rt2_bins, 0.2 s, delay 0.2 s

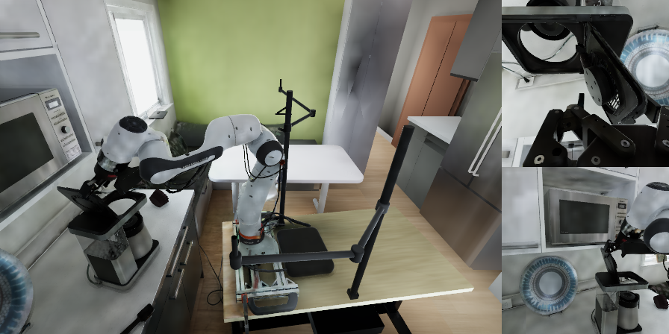R 555 162 483, 62 -18 -76, 34 94 6, 79. Camera 79 891 976, -8 -86 -50, -100 9 0

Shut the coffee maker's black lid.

0 122 109 122 141 125 112 25
